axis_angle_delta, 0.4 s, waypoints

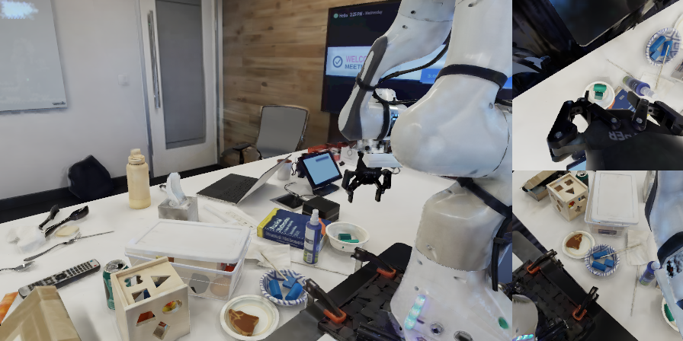R 316 -308 225, -2 1 -100, 57 82 0, 87. Camera -105 556 632, 69 -65 -33, -68 -74 3

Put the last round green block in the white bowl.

position: 0.2 -0.2 0.0; rotation: -0.66 -0.60 0.44 0.2; gripper: 8.8
